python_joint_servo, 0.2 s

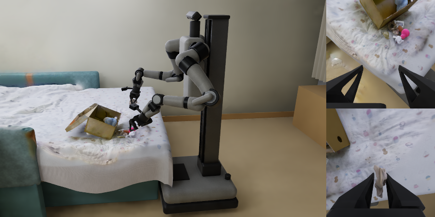R joints 16 32 26 -111 27 82 -9, 392 -425 331, 25 -3 -97, -24 -97 -4, 29. L joints 26 54 -9 -142 10 48 -23, 389 129 366, 42 -45 -79, -73 -68 0, 89. Torso joints 479. Base. Camera 434 1677 1047, -12 -93 -34, -99 13 0
right.servo_j([0.277, 0.557, 0.452, -1.930, 0.468, 1.429, -0.158])
right.gripper.move(0.029)
left.servo_j([0.459, 0.936, -0.150, -2.477, 0.175, 0.838, -0.406])
left.gripper.move(0.089)
torso.move(0.479)
base.move(0.000, 0.000, 0.000)

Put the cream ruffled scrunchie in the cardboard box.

right.servo_j([0.277, 0.559, 0.452, -1.925, 0.463, 1.428, -0.158])
right.gripper.move(0.024)
base.move(0.000, 0.000, 0.001)
